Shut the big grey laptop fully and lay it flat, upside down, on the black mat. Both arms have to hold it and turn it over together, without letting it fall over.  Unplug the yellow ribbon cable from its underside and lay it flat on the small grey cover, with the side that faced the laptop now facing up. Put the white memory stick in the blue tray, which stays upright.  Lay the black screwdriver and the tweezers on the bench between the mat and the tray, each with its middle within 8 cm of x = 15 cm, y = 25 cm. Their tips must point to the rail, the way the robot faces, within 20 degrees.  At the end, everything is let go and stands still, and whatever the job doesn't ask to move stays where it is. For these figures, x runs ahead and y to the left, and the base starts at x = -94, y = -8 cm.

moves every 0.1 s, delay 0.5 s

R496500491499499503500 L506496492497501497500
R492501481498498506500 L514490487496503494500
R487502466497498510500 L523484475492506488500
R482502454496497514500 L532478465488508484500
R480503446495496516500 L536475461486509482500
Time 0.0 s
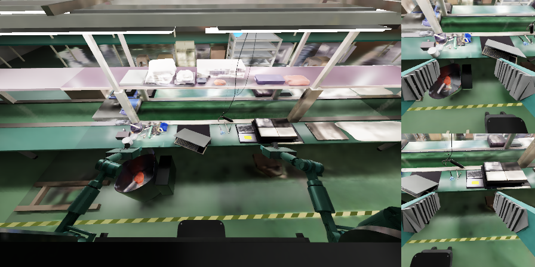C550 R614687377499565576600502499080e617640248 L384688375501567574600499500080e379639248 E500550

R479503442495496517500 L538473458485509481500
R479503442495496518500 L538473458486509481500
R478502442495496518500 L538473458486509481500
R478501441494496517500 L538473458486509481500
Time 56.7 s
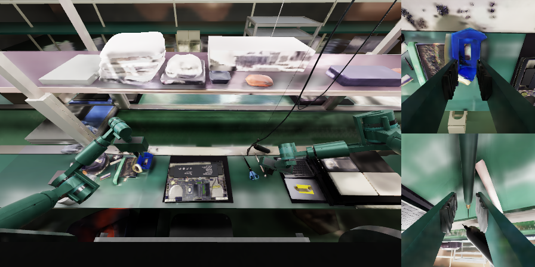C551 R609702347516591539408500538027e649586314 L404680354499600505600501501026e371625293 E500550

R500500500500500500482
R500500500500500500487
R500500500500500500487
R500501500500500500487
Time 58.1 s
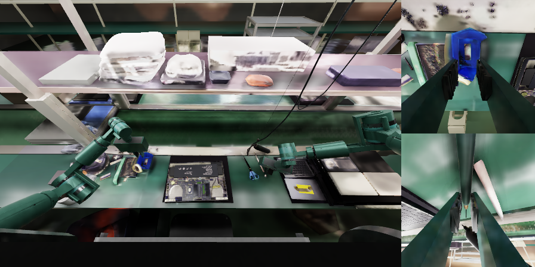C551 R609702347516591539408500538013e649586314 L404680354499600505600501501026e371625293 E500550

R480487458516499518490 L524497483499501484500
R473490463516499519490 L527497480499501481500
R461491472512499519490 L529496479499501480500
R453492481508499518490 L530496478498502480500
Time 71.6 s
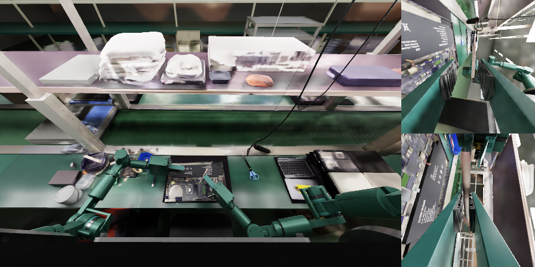C550 R499670316437502577498400501009e611638268 L477670327599514495514401497029e392640263 E500550

hold
hold
L505500499
L510501498
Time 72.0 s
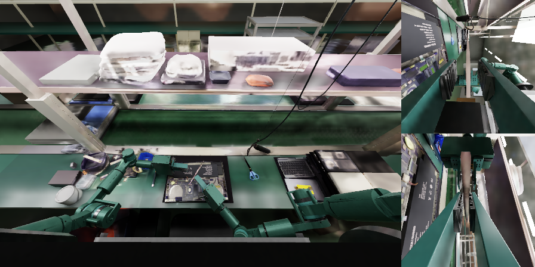C550 R492669316436496576505400498009e601638266 L480668328600505493505400499029e396639269 E500550

L518501497
L525501496
L527501495
L527501495
L520501496
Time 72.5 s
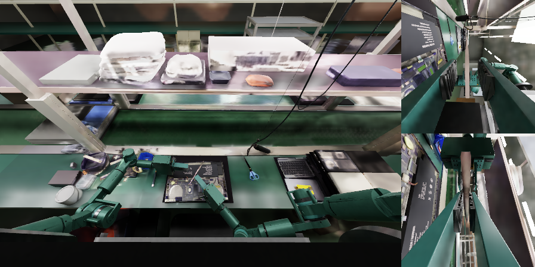C550 R492669316436495576505400498009e601638266 L482668328600505493505400499029e397639269 E500550

L513501497
L507501499500500501470
L502500500500500500470
L500500500500500500480
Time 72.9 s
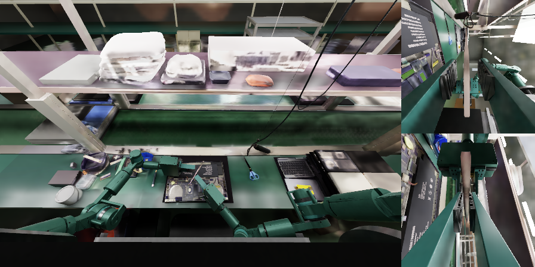C550 R492669316436495576505400498009e601638266 L493669326600505493505400499029e402639269 E500550

L500500500500500500490
L500501500500500500491
L500500500500500500491
hold
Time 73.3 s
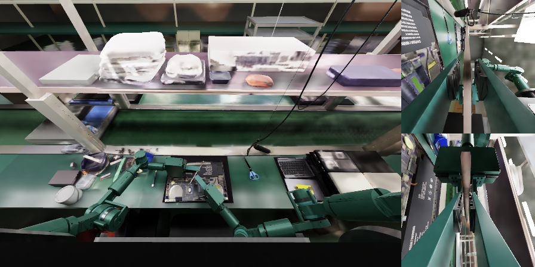C550 R492669316436495576505400498009e601638266 L496669325600506493506400499010e405638268 E500550

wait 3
R500500500500500500523
R500500500500500500523
R504500495500500500516 L496500501
R508500491500500500505 L492500501
R519501486499500498500 L482502502501499504491
R528500483499500496500 L472504504502498509491
R542499488496500492500 L462510505505496520491e467507479
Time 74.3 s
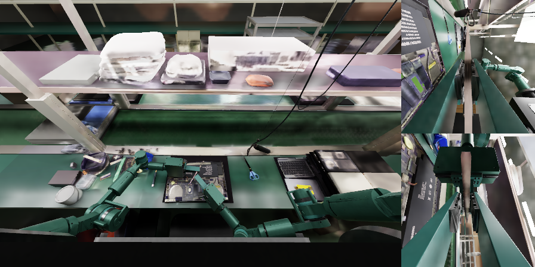C550 R492669316436495576505400498026e602638266 L496669325600506493506400499009e404638268 E500550

R551497494494500488500 L456514507507493528491e462506476
R557496499493500486500 L452519508509492535491
R558495502493500486500 L450520510509491539491
R545498503495500489500 L448521511509491540491
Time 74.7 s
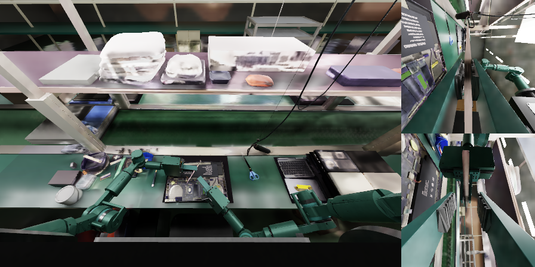C550 R499668310435497576503400499031e611638265 L490669326599511495511401498009e399639265 E500550

R530498502496501493500 L447518512510491540491
R515499501498500496500e513494501 L448518512510491540491
R504500500 L450517511510492540491
L457519510508493535491
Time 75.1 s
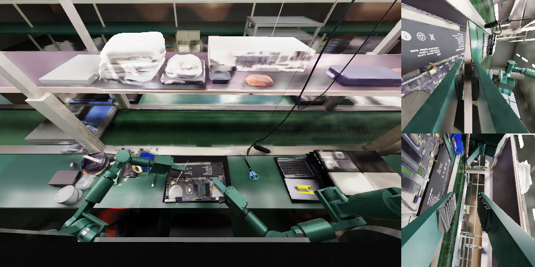C550 R522665309437517576483402508031e632634268 L470676330581558509558419493009e388641258 E500550

L462522510507493530491
L474528506505496520491
L485531503503498511491
L493527501501499504491
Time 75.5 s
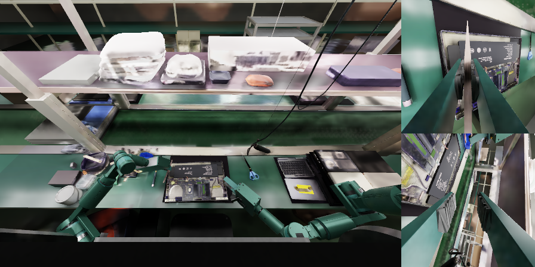C550 R530665310438523575477403511031e641629270 L447685334531591527595469495009e387640259 E500550

L499521500
L500514500
L500507500
L500503500500500500514
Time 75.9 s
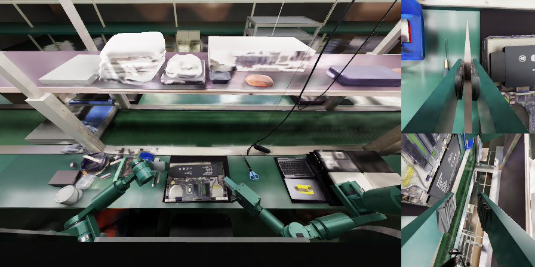C550 R530665310438523575477403511031e642629270 L435696338500594535600500501010e391640260 E500550

Re498500505 L499501500500500500512
Re498500505 L499501500500500501508
hold
hold
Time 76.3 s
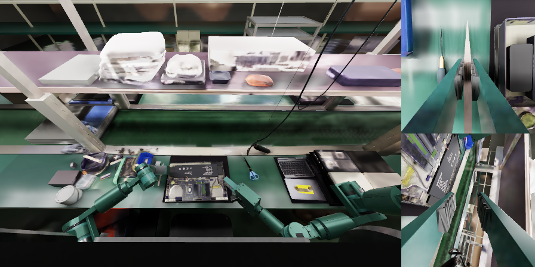C550 R530665310438523575477403511031e642629270 L435703337500594535600500501010e390640258 E500550

hold
hold
hold
L500494498
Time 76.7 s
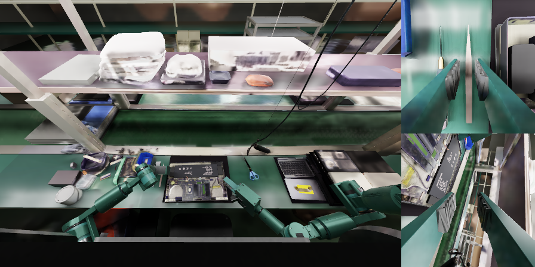C550 R530665310438523575477403511031e641629271 L435703337499594535600501501021e390640258 E500550

L500488496
L500480492
L500473489
L500471489
L500470489
L500478491
L501485494e506501496
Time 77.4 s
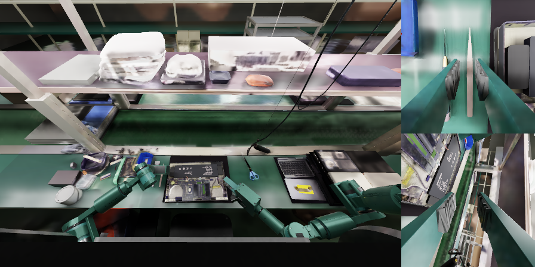C550 R530664310438523575477403511031e641629271 L434698336499594535600501501021e390640258 E500550

L501493497
hold
hold
hold
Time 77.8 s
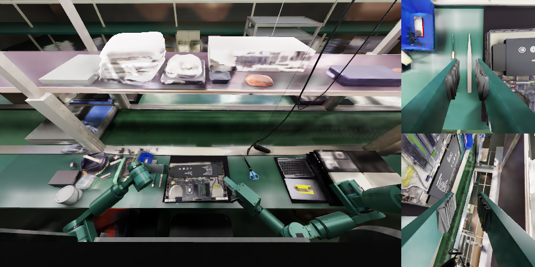C550 R530665310438523575477403511031e641629271 L435686331499593536600501501021e392641257 E500550

hold
hold
hold
hold
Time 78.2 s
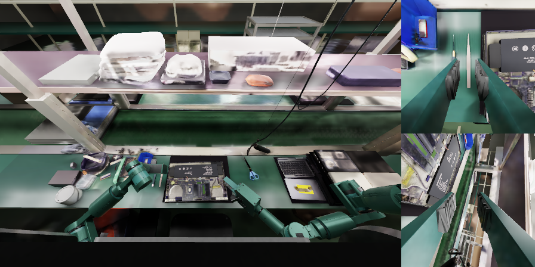C550 R530664310438523575477403511031e641629271 L435684330499593536600501501021e393641256 E500550

hold
hold
hold
hold
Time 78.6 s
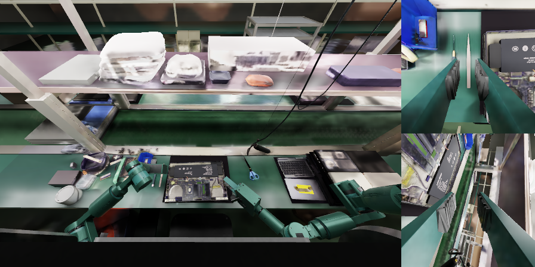C550 R530664310438523575477403511031e641629271 L435684331499593536600501501021e393641256 E500550

hold
hold
hold
hold
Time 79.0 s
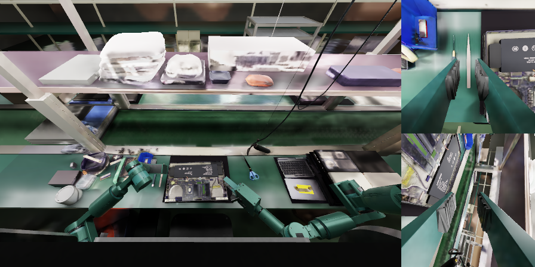C550 R530664310438523575477403511031e641629271 L435684330499593536600501501021e393641256 E500550

done
